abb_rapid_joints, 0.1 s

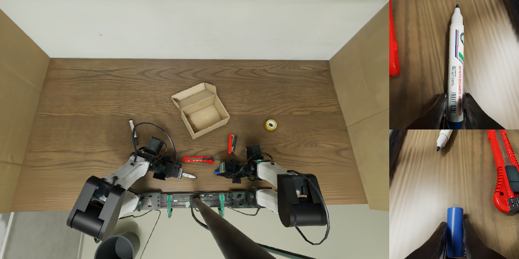R joints 2 81 12 -19 -52 -88, 121 -115 13, -1 79 -62, 100 0 -2, 15. L joints -23 80 23 -28 36 81, 126 97 15, -15 -56 -81, -97 26 1, 15. Camera 38 33 903, 32 -4 -95, -1 -100 3
T_ROB_R: MoveAbsJ [1.7,81.2,11.6,-18.8,-51.6,-88.5], vmax, fine, tool0;
T_ROB_R: g_MoveTo 15.4;
T_ROB_L: MoveAbsJ [-22.9,79.6,23.1,-28.1,36.0,81.4], vmax, fine, tool0;
T_ROB_L: g_MoveTo 15.2;

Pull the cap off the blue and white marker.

T_ROB_R: MoveAbsJ [2.2,80.0,11.3,-18.7,-50.3,-87.7], vmax, fine, tool0;
T_ROB_R: g_MoveTo 44.7;
T_ROB_L: MoveAbsJ [-23.2,79.6,22.7,-28.1,35.2,80.5], vmax, fine, tool0;
T_ROB_L: g_MoveTo 44.9;
